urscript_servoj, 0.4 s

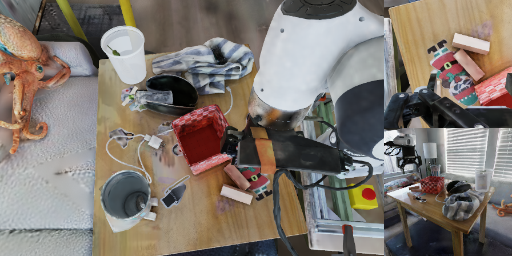R joints -17 -40 32 -146 32 108 89, 345 170 132, 0 18 -98, 100 -1 -1, 88. Camera 461 357 649, 3 -45 -89, -100 -7 0
servoj([-0.3005, -0.7055, 0.5590, -2.5411, 0.5499, 1.8930, 1.5586])
rq_move(2)

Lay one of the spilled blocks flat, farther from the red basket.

servoj([-0.5443, -0.5472, 1.0389, -2.3202, 0.2285, 1.8280, 2.0619])
rq_move(1)
